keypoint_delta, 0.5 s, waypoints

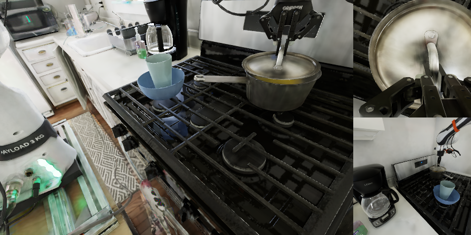R 262 184 485, 2 100 1, -89 1 45, 13. Camera 371, -7 62 78, 99 12 0

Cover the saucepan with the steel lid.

R510505499486501506509501494
